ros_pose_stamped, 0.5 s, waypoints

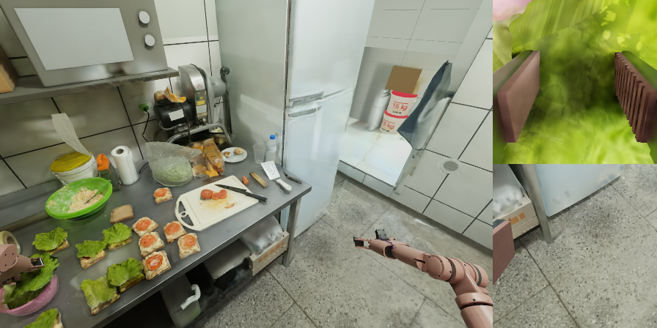R 570 -463 84, 73 -1 -68, 1 -100 2, 81. L 410 709 133, 36 33 -87, 67 -75 -1, 41. Base. Camera 54 -1 818, 81 1 -58, 0 -100 -1
right_pose: {position: {x: 0.5700, y: -0.4627, z: 0.0845}, orientation: {x: 0.918, y: 0.009, z: 0.397, w: 0.009}}
right_gripper: {position: 0.0813}
left_pose: {position: {x: 0.4103, y: 0.7095, z: 0.1334}, orientation: {x: -0.904, y: -0.344, z: -0.236, w: 0.094}}
left_gripper: {position: 0.0406}
base: {forward: 0.0000, left: 0.0000, turn_left: 0.000}

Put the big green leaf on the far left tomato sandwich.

right_pose: {position: {x: 0.5700, y: -0.4628, z: 0.0845}, orientation: {x: 0.918, y: 0.009, z: 0.397, w: 0.009}}
left_pose: {position: {x: 0.5516, y: 0.5984, z: 0.1385}, orientation: {x: -0.951, y: -0.174, z: -0.250, w: 0.050}}
left_gripper: {position: 0.0365}
base: {forward: 0.0000, left: 0.0000, turn_left: 0.001}
